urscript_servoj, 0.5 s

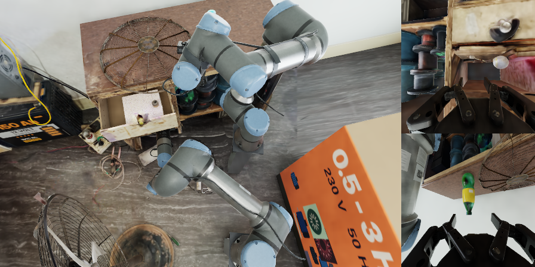R joints -48 -67 -92 -163 54 -26, 263 -432 851, -7 -86 -50, 100 -8 0, 88. L joints -121 -165 -85 47 47 -165, 493 -390 281, 23 -93 -28, 97 24 0, 56. Camera 213 202 1499, 3 -39 -92, -100 -9 0
servoj([-0.8387, -1.1625, -1.5982, -2.8511, 0.9345, -0.4617]) # right
rq_move(0) # right
servoj([-2.1112, -2.8858, -1.4780, 0.8264, 0.8263, -2.8828]) # left
rq_move(92) # left

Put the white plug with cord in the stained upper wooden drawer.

rq_move(1) # right
servoj([-2.1840, -3.0316, -1.2690, 0.8072, 0.9640, -2.9512]) # left
rq_move(93) # left
